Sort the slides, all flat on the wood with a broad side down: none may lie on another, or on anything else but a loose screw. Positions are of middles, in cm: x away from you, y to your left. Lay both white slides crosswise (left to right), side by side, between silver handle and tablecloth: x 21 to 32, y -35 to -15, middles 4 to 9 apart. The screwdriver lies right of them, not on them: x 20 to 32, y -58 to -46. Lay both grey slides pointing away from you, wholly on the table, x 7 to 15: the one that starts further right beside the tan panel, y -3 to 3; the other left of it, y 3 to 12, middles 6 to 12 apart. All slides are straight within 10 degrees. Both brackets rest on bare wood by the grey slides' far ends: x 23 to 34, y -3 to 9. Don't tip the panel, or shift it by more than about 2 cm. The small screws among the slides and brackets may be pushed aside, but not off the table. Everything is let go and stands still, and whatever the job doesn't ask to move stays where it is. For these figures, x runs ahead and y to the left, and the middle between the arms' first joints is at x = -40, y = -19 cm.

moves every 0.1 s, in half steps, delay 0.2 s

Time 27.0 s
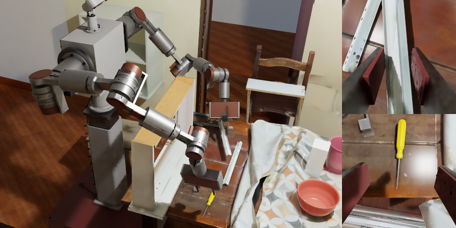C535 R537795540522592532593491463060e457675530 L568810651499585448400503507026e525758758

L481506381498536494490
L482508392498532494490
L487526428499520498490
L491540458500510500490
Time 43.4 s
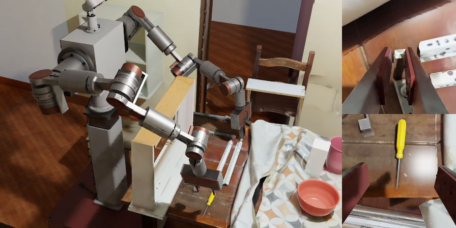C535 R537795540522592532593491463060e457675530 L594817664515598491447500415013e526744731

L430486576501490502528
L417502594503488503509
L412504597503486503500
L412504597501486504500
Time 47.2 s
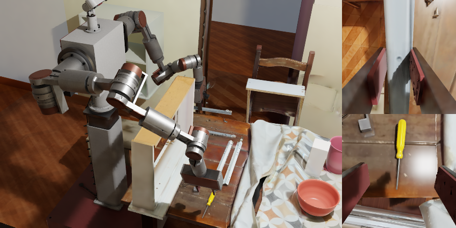C535 R537795540522592532593491463060e457675530 L542815722511599498474501403022e497783780

L505502485500502500490
L513502470
L526500442498506501490
L537500419498510501490
L538502416499510498490
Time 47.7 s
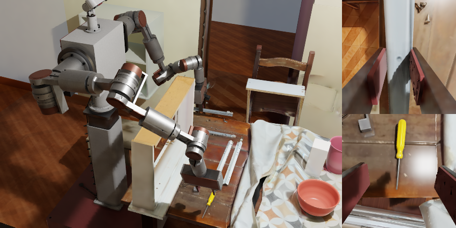C535 R537795540522592532593491463060e457675530 L544815717510599498473500404022e499782777

L536506421499508498490
L522524450
L509540478500502500490
L504538492
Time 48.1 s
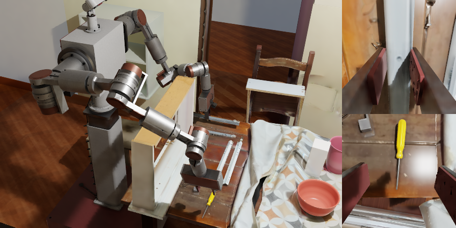C535 R537795540522592532593491463060e457675530 L551817700510599496467499406022e505779766

L499532498
L500518500500502500514
L500506500500502500512
L500500500500500500506e492506496
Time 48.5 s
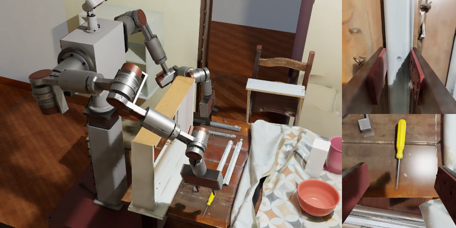C535 R537795540522592532593491463060e457675530 L552823698510599496466499406025e505779764

Le494506494
hold
hold
hold
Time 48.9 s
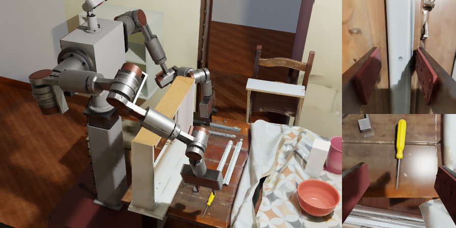C535 R537795540522592532593491463060e457675530 L553824698511599496465500406034e504780764

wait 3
L501486502
L501472502
L504452501498506501500
L506438500498512501500
L514456503499524498488
L519478506499536498488
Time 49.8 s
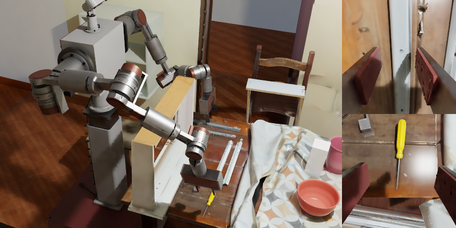C535 R537795540522592532593491463060e457675530 L552817699510599495462499407034e506778764

L524488513497546499500
L528494513497554499500
L528496513497554499500
L528494513497554499500
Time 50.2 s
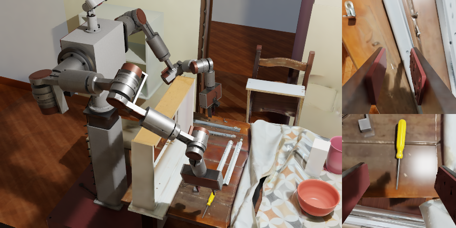C535 R537795540522592532593491463060e457675530 L556812700509599491435499424023e512773769

L531494515497554499500
L530494513497554499500
L528494513498554501500e523470517
L528494513498554501500e522470513
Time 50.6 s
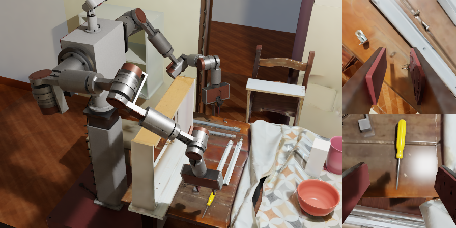C535 R537795540522592532593491463060e457675530 L563811703505599486409498459023e519766777

L529494511497554499500
L530494513497554499500
L528494513497554499500
L527494511497554499500
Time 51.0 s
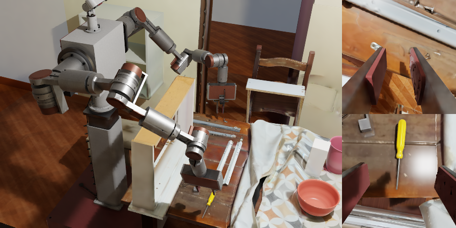C535 R537795540522592532593491463060e457675530 L568810705498599484400499502023e524758780

L527494510497548499500
L524494508497542499500
L517508507498530501500
L510520505500518500500
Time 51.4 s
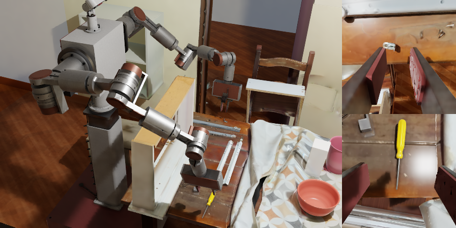C535 R537795540522592532593491463060e457675530 L574809708493599484409500542023e528752781

L505526502500510500500
L502532499
L500518500
L498504501
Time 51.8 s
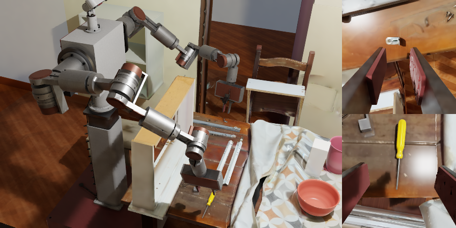C535 R537795540522592532593491463060e457675530 L577813709491598485415501553023e530750780

hold
hold
L495506493
L491514486
L491528486
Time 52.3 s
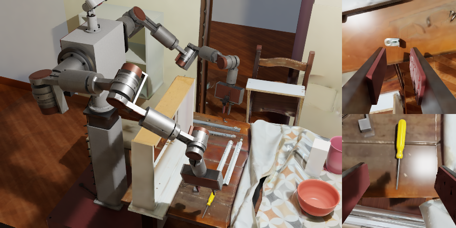C535 R537795540522592532593491463060e457675530 L577815709491598485415500553023e529751780

L492538490
L496534495
L499526498
L500512500499500498477
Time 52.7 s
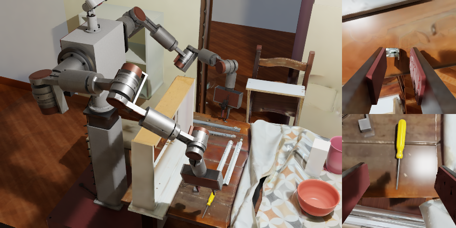C535 R537795540522592532593491463060e457675530 L575821707491598485415501553023e528753779

L498502501499500498477
hold
hold
hold
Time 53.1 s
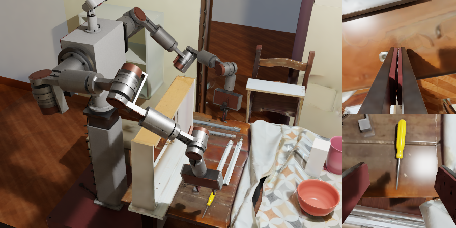C535 R537795540522592532593491463060e457675530 L575823706492598484415501553000e527754778

hold
L500486500
L500472500
L502466499
L502464499
L500480500
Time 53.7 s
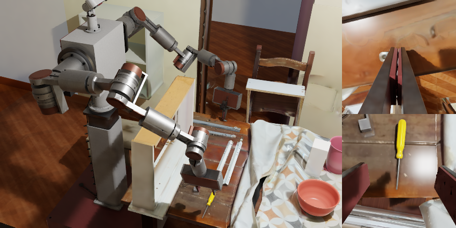C535 R537795540522592532593491463060e457675530 L574820706491598485415501553000e527754779

L500494500
hold
hold
L502500495500492500500
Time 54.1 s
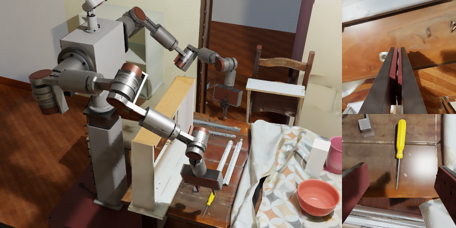C535 R537795540522592532593491463060e457675530 L574817706492599485415501553000e528752779

L507500489500486500500
L513500478500474500500
L518500468500462500500
L522498460500454500500
L527498456500448500500
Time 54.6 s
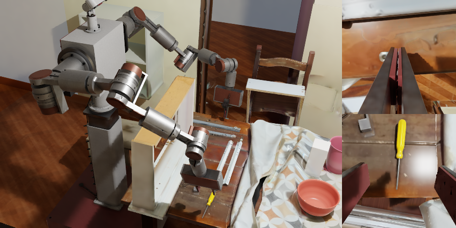C535 R537795540522592532593491463060e457675530 L576817704494599484408500538000e528753776

L526498455498446501500
L526498455497446499500
L526498455499448498500
L526498455500446500500
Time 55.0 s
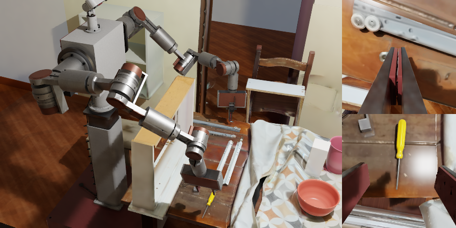C535 R537795540522592532593491463060e457675530 L582817694501598482400500497000e528755767

L528498454500446500500
L528498454500446500500
L526496453500446500500
L526496453500448500500
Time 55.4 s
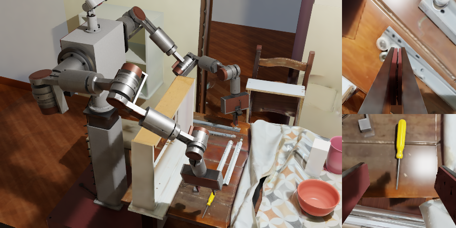C535 R537795540522592532593491463060e457675530 L588817685508598484410500455000e527754756

L525498457500452500500
L524496460499454498500e492482437
L516512469499466498500e491488450
L509526478500480500500
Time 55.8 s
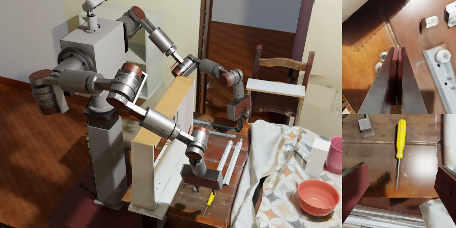C535 R537795540522592532593491463060e457675530 L594816676513598489436500424000e526751743

L504530488500490500500
L501528496
L500516500500500500514
L500504500500500500512
